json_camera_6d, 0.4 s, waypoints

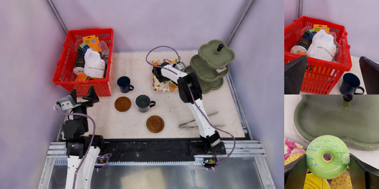R 275 -126 1093, 88 -23 42, 42 79 -46, 64. L -275 -24 723, -17 -97 19, 96 -21 -21, 86. Camera 954, -4 -49 -87
{"right": {"position": [0.275, -0.126, 1.093], "rotation": [0.223, -0.576, -0.787, 0.419, 0.785, -0.456], "gripper": 0.064}, "left": {"position": [-0.275, -0.024, 0.723], "rotation": [-0.240, -0.149, -0.959, 0.956, -0.205, -0.207], "gripper": 0.086}}

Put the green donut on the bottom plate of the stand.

{"right": {"position": [0.290, -0.137, 1.078], "rotation": [0.139, -0.561, -0.816, 0.410, 0.782, -0.469], "gripper": 0.053}, "left": {"position": [-0.275, -0.024, 0.723], "rotation": [-0.240, -0.149, -0.959, 0.956, -0.205, -0.208], "gripper": 0.086}}
